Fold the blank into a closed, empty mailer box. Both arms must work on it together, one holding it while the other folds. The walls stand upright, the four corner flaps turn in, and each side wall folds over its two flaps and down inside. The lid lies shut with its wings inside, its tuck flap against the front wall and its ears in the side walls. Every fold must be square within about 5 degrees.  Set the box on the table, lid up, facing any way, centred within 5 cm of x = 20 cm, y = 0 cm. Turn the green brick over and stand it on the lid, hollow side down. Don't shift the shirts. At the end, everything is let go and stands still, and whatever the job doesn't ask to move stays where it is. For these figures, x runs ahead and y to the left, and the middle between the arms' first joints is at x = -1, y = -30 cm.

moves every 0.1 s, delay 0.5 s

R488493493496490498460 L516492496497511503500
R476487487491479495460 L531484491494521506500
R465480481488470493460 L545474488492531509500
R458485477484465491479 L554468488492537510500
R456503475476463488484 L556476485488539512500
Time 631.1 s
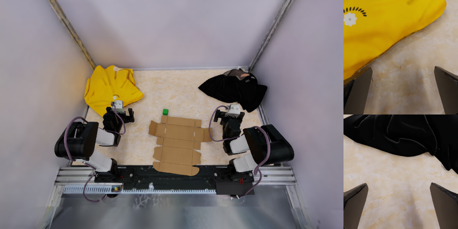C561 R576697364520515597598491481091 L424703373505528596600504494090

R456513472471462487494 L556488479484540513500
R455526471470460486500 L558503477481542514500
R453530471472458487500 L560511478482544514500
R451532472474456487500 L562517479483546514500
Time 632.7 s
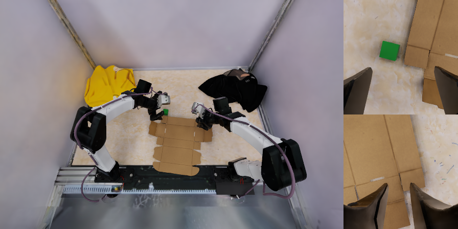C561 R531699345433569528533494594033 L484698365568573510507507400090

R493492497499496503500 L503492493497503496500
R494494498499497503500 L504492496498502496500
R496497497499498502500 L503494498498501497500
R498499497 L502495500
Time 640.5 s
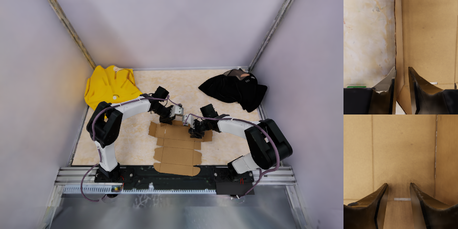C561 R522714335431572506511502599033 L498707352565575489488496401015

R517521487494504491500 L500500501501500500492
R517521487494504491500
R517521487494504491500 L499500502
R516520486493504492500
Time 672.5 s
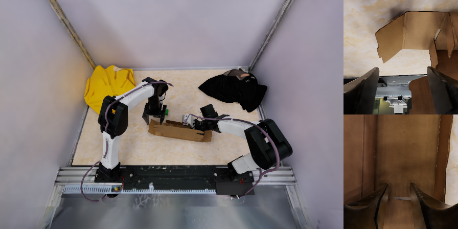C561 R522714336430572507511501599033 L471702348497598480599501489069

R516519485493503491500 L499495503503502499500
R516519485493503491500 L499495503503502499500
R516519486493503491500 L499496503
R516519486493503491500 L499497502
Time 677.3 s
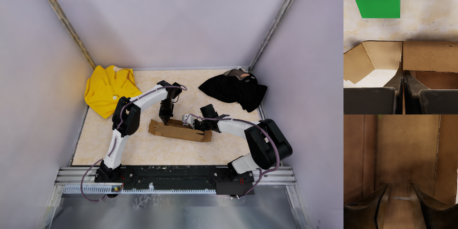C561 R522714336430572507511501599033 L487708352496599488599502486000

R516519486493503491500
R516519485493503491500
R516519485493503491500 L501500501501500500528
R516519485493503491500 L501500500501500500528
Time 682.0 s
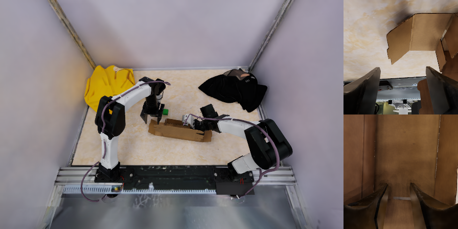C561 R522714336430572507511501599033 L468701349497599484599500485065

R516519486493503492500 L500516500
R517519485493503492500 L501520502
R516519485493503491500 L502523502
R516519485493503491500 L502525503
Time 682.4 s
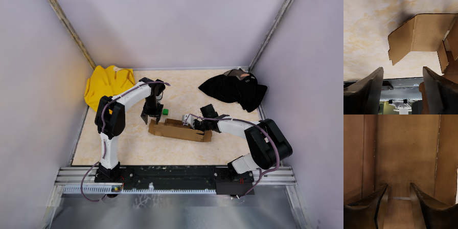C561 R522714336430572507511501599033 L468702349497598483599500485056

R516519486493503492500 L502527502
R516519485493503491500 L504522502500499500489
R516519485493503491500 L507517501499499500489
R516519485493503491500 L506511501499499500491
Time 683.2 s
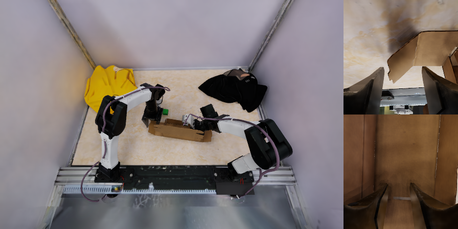C561 R522714336430572507511501599033 L467711349498599484599500484050

R517519485493503491500 L511496498498499501491
R517519486493503491500 L511496497498499501484
R516519485493503492500 L513496495497499501490
R516519485493503492500 L510499494497499502484
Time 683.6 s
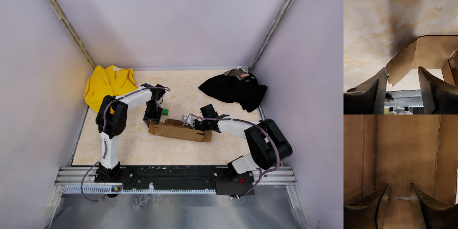C561 R522714336430572507511501599033 L468712349498599485599499484042

R516519486493503491500 L508502494497499502490
R517520485493503491500 L506503495497498502493
R516519485493503491500 L505503495497498501500
R516519485493503492500 L505504495497498501487
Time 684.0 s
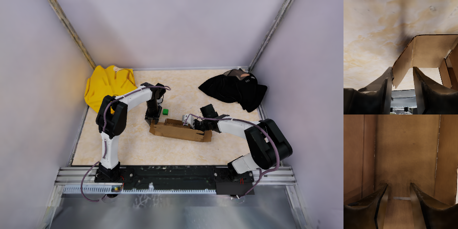C561 R522714336430572507511501599033 L469710350499599486599499484025

R517519485493503492500 L505504495497499501487
R516519485493503491500 L505504495497499501493
R517519485493503491500 L503503496497499502500
R517519485493503491500 L502502496497499502500
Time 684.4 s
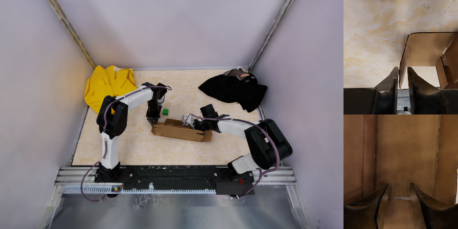C561 R522714336430572507511501599033 L470709350499599486599499484013

R517519485493503491500 L502501497
R517519485493503491500 L502495497
R517519485493503491500 L502490497
R517519485493504491500 L505483497
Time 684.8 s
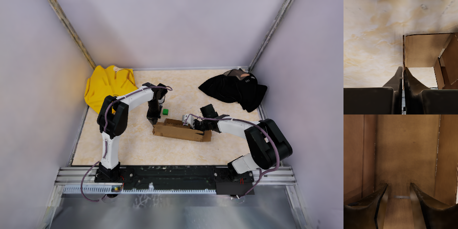C561 R522714336430571507511501599033 L470710349498599485599499484001

R517519485493503491500 L507477497
R517519485493503491500 L511475496
R517519485493503491500 L514475496
R517519485493504491500 L519477496
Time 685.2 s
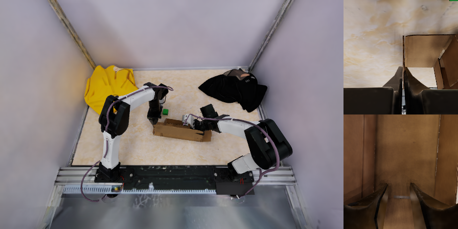C561 R522714336430571507511501599033 L471710349496599484599501484001

R517519485493503491500 L522480495
R517519485493503491500 L522485495
R517519485493503491500 L520490496
R517520485493503491500 L516493497
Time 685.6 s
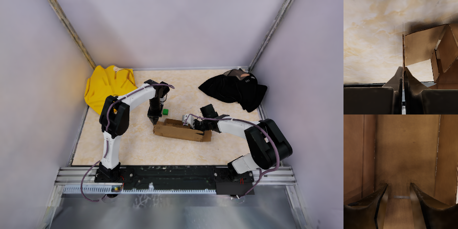C561 R522714336430571507511501599033 L472705349495598483599503485001

R517519485493503491500 L513495497
R517519485493503491500 L512496497
R517519485493503491500 L512497498
R517519485493503491500 L513497497500499497500
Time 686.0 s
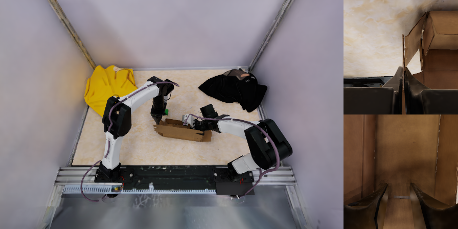C561 R522714336430571507511501599033 L477699348494599484599503485001

R517519485493503491500 L513497498500499497500
R517519485493503491500 L510498498
R517519485493504491500 L507498499
R517519485493504491500 L505498500
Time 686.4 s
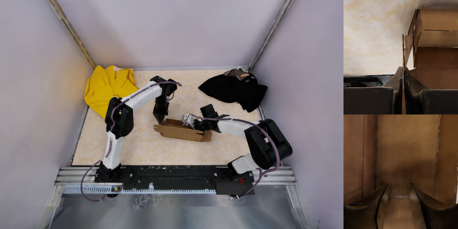C561 R522714336430571507511501599033 L480698348494599484599503485001

R517519485493503491500 L504498500
R517519485493504491500 L504498500
R517519485493504491500 L504498500
R517519485493504491500 L504498500
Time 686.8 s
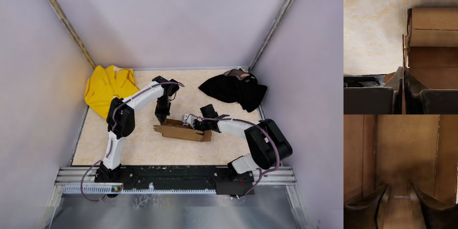C561 R522714336430571507511501599033 L483698347495599484599503485001

R517519485493504491500 L504498500
R517519485493504491500 L503498500
R517519485493504491500 L502499501
R517519485493504491500 L502499501
R517519485493504491500 L502499501
R517520485493503491500 L502499501
R517519485493503491500 L501499501
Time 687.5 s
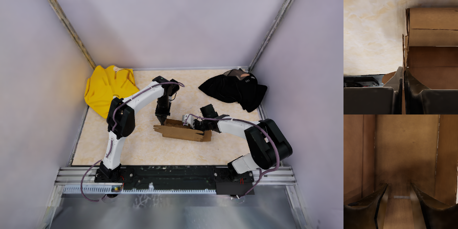C561 R522714336430571507511501599033 L483698347496599484599502485001

R517519485493504491500 L501499501
R517519485493503491500
R517519485493504491500
R517519485493504491500 L502499500
R517519485493504491500 L502499500
R517519485493503491500 L502499500
R517519485493504491500
R517519485493504491500
R517519485493503491500
R517519485493504491500
R517519485493504491500
R517519485493504491500 L501499500500500499517
R517519485493504491500 L501499500500500499517
R517519485493503491500 L500499500500500500515
R517519485493503491500 L495500502501501503500
R517519485493504491500 L493500503502501504500
R517519485493504491500 L493500503502501504500
R517519485493504491500 L492501502501501504500
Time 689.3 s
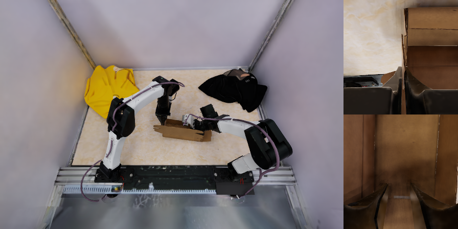C561 R522714336430571507511501599033 L484698346498599483599500486009

R517519485493503491500 L493491503501501504500
R517519485493503491500 L494480504501501503500
R517519485493504491500 L496471504
R517519485493504491500 L495470502500501503500
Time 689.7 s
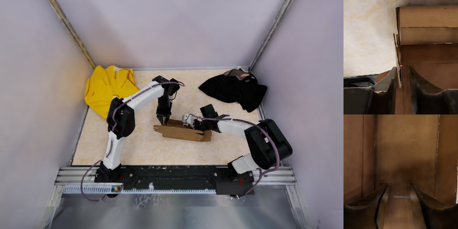C561 R522714336430571507511501599033 L486697346501598482599497486017

R517519485493503491500 L489481498498501504515
R517519485493503491500 L485492496496501505515
R517519485493504491500 L478504495495501505511
R517519485493504491500 L474507498496501504500
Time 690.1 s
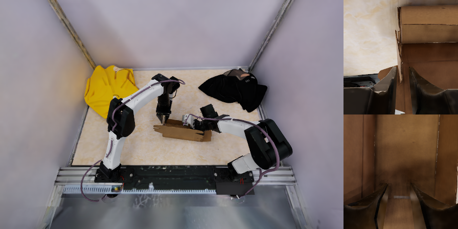C561 R522714336430571507511501599033 L486693348500599486599498486017

R517519485493503491500 L470509501497501503500
R517519485493503491500 L469505503
R517519485493504491500 L479508504
R517519485493504491500 L488514503503503499500
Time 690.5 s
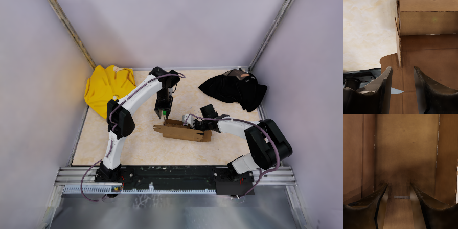C561 R522714336430571507511501599033 L486685349501599489599497486031

R517519485493504491500 L494523501503503499500
R517520485493503491500 L498528501502503499500
R517519485493503491500 L503522502502502499500
R517519485493504491500 L508513503503502498500
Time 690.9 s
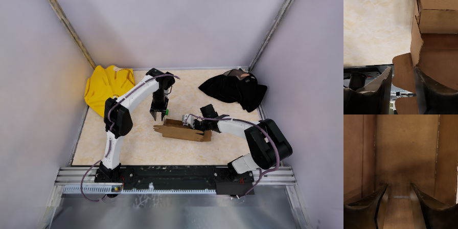C561 R522714336430571507511501599033 L478688349497599483599501487031

R517519485493504491500 L515507502504502498500
R517519485493504491500 L518506500
R517519485493504491500 L522506497
R517519485493503491500 L525506498
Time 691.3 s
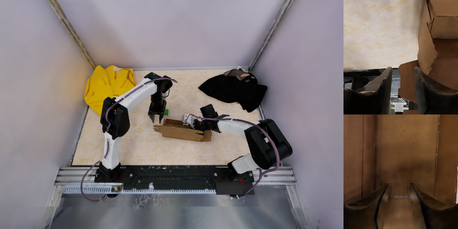C561 R522714336430571507511501599033 L476694347496598483599502487031

R517519485493503491500 L521513499
R517519485493503491500 L516519497
R517519485493504491500 L509524496497499502500
R517519485493504491500 L506526497
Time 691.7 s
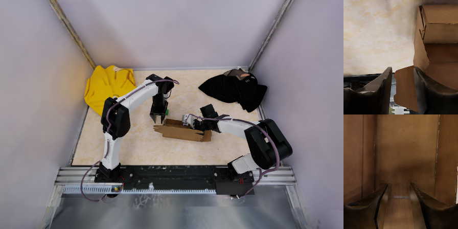C561 R522714336430571507511501599033 L479695348498599486599500485031

R517519485493503491500 L504529497
R517519485493503491500 L503531495
R517519485493504491500 L502532495
R517519485493503491500 L502533495
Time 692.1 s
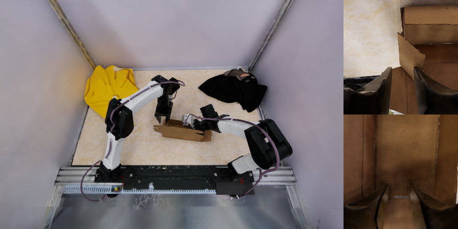C561 R522714336430571507511501599033 L485696347498599487599500484031

R517519485493503491500 L500533496
R517519485493503491500 L500532496
R517519485493504491500 L500527497
R517519485493504491500 L500526497
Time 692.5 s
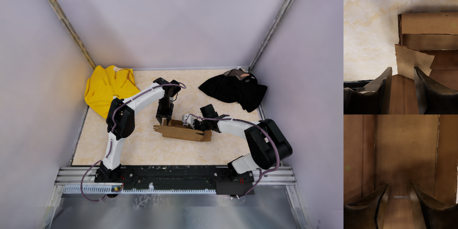C561 R522714336430571507511501599033 L486699347498599487599500485031

R517519485493503491500 L500524497
R517519485493504491500 L499525496
R517519485493504491500 L499523495
R517519485493504491500 L499519496
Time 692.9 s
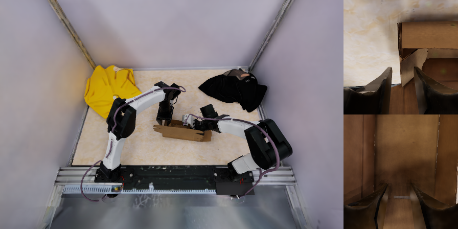C561 R522714336430571507511501599033 L486705346498599487599500485031

R517519485493503491500 L498516495
R517519485493503491500 L497514495498499501483
R517519485493504491500 L496514495498499501483
R517519485493503491500 L495513495497500501487
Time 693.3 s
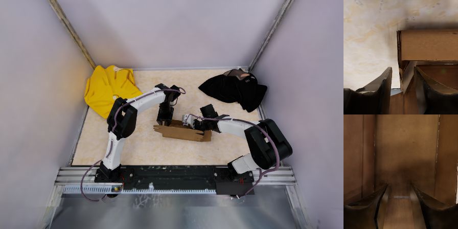C561 R522714336430571507511501599033 L486709347498599488599500485031

R517519485493504491500 L496510497
R517519485492504491500 L496509497498500501485
R517519485493503491500 L497509496498500501485
R517519485493503491500 L497509496498500501491
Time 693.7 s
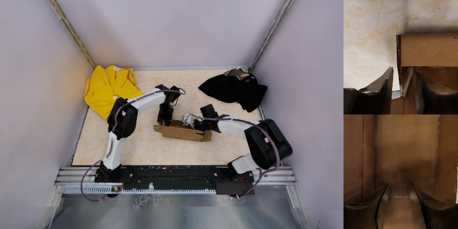C561 R522714336430571507511501599033 L486710346499599488599500485022

R517519485493504491500 L497509496498501501493
R517519485493503491500 L497509496498501501493
R517519485493503491500 L497509496498501501493
R517519485493504491500 L497511495
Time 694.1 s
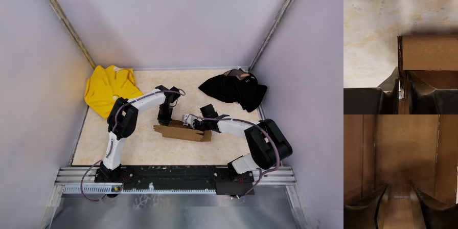C561 R522714336430571507511501599033 L485711346498599488599500485009

R517519485493504491500 L497514494
R517519485493503491500 L497513494
R517519485493503491500 L497513495
R517519485493504491500 L497513495
R517519485493504491500 L497513495497500501493
R517519485493503491500 L497513494497500501493
R517519485493503491500 L497513494497500501493
R517519485493503491500 L497513494497500501493
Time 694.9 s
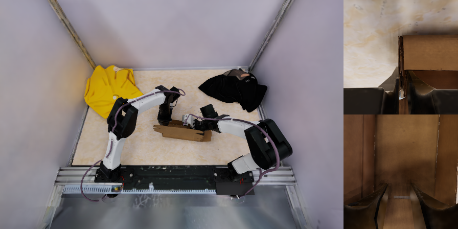C561 R522714336430571507511501599033 L485711346498599488599500485008

R517519485493504491500 L497513494497501501493
R513510489495504494492 L497513494497501501493
R509500494497504496492 L497513494497501501493
R505491497499504499494 L497513494497500501493
R500482500501504502500 L497513494497500501493
R504471503501503502500 L497513494497500502493
R507462506502502502500 L498513494497501502493
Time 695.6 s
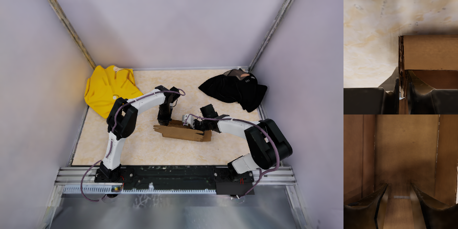C561 R522714336430571507511501599032 L485711346498599488599500485008

R512455507 L498513494497501502493
R514453507 L497513495497501502493
R526466501502500506500 L497513495497500501493
R533480494501499511500 L497513495497500502493
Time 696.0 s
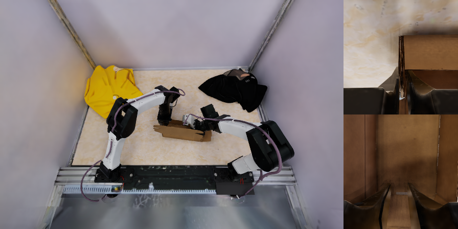C561 R523712335432572507513502599026 L485711346498599489599500485007

R528491492501498511500 L497513495497500502493
R524496488501497512500 L498513494497501502493
R517496487502495512500 L497513495497500501493
R517495489503495513500 L497513495497500501493
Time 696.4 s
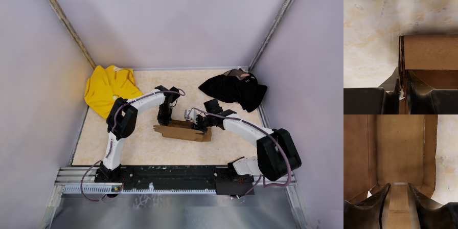C561 R525701337431572510515500599026 L485711346498599489599500485007

R516494492503496512500 L497513495497500502493
R508497491503495512540 L498513494497501502493
R503501490502495511540 L498513494497501501493
R501505490501496510540 L497513495497500501493
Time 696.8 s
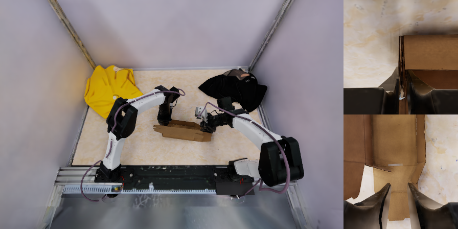C561 R535699337427567512518501598026 L485711346498599489599500485007

R501506491501498510521 L497513495497500502493
R501505492502499510517 L497513495497500502493
R501504493502499510507 L498513494497501502493
R500502497502499509500 L497513495497500501493
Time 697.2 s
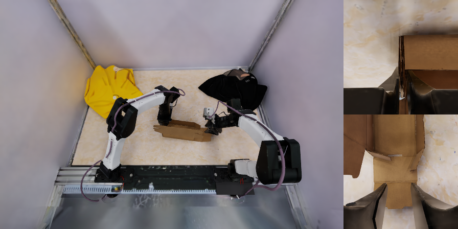C561 R541698337422562514517500599036 L485711346498599489599500485007

R499499499503499507500 L497513495497500501493
R498498499502499506500 L497513495497500501493
R498496499502500505500 L498513494497501502493
R498496499502500505500 L498513494497501502493
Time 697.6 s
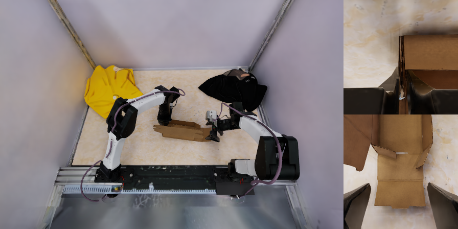C561 R542702334418557512515502599083 L485711346498599489599500485007

R498496499501500505500 L498513494497501501493
R499497499501501504500 L497513495497500501493
R499497499501501504500 L497513495497500502493
R499498499 L497513495497500502493
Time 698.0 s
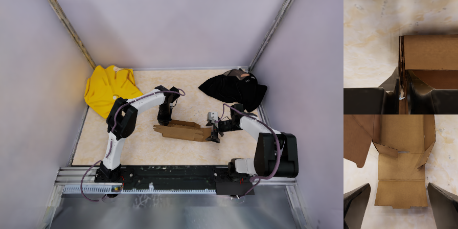C561 R543703334417554511514501599084 L485711346498599489599500485007

R499498500 L498513494497501502493
R499498502 L497513495497500501493
L497513495497500501493
L497513495497500502493
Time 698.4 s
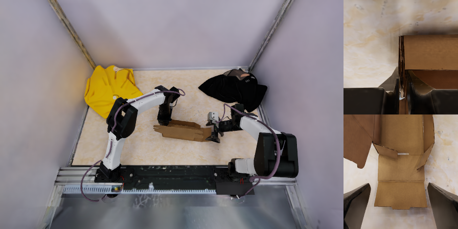C561 R543702334415552512514501599084 L485711346498599489599500485007

L498513494497501502493
L498513494497501501493
L497513495497500501493
L497513495497500502493
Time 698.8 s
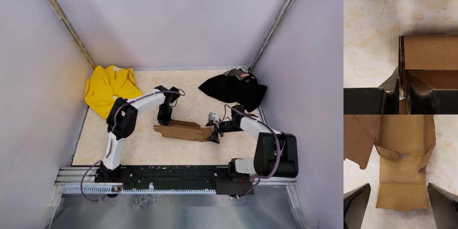C561 R542702333414550512514501599084 L485711346498599489599500485007

L497513495497500502493
L498513494497501501493
R495503501 L497513495497500501493
R490506502 L498513494497501502493
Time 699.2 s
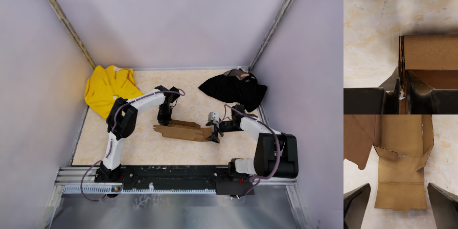C561 R542702334414550513514500599084 L485711346498599489599500485007

R486508504499500501500 L498513494497501502493
R483509507500500502500 L498513494497501501493
R483509510 L497513495497500502493
R482511510500502502500 L497513495497500502493
R484508509500502501490 L497513495497500502493
R487505508500502501490 L497513495497500501493
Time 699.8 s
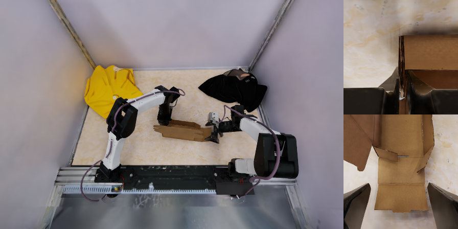C561 R541703334414549513515500599084 L485711346498599489599500485007

R490502509500502500493 L497513495497500501493
R491503508 L497513495497501501493
R491503506500501499486 L498513494497501502493
R492505505500501498486 L498513494497501502493
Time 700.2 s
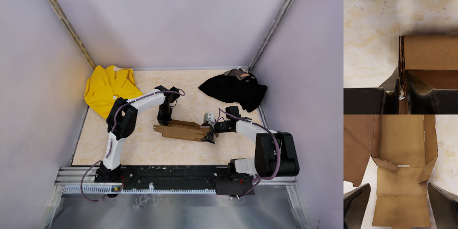C561 R536705334413548512514500599083 L485711346498599489599500485007

R494506505499501497489 L498513494497500502493
R495506505499501497500 L497513495497500501493
R495506505499502497485 L497513495497500501493
R495506506500502497486 L497513495497500502493
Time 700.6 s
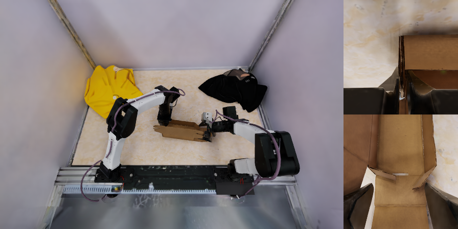C561 R533705336412545513515500599073 L485711346498599489599500485007

R495506506500502496490 L498513494497501502493
R495506505500502496500 L498513494497501501493
R495506506500502496500 L497513495497500501493
R495506506500502497500 L497513495497500502493
